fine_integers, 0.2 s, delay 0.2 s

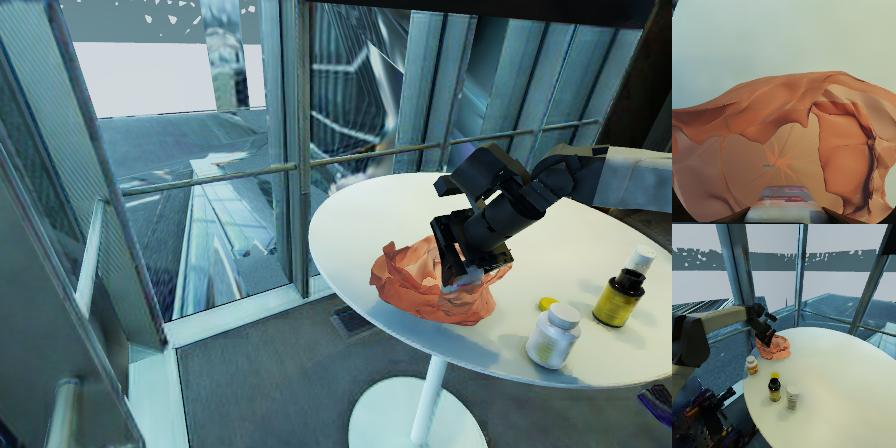R 539 186 81, 56 -8 -82, -14 -99 0, 56. Camera 251 599 440, 76 -42 -49, -48 -88 2
53891,18577,8113,29531,-2108,9191,5603

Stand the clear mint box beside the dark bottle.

54296,18119,19294,27972,-2254,12777,4328
